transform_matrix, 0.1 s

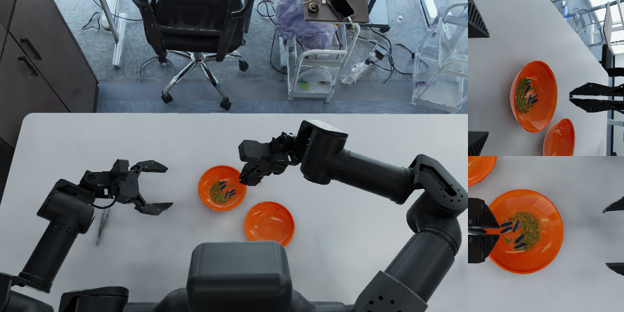R 412 -42 95, -6 46 -89, 99 12 0, 8. L 401 175 63, 17 -85 -50, -98 -19 0, 108. Camera 11 3 1150, 41 -1 -91, -2 -100 0
right matrix: -0.103 0.993 -0.058 0.412 0.879 0.118 0.462 -0.042 0.465 -0.003 -0.885 0.095; gripper: 0.008
left matrix: 0.099 -0.981 0.167 0.401 -0.491 -0.194 -0.849 0.175 0.865 0.003 -0.501 0.063; gripper: 0.108

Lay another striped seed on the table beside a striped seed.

right matrix: -0.047 0.998 -0.029 0.415 0.883 0.055 0.465 -0.049 0.466 -0.003 -0.885 0.092; gripper: 0.003
left matrix: 0.097 -0.981 0.166 0.402 -0.491 -0.192 -0.850 0.175 0.866 0.001 -0.500 0.063
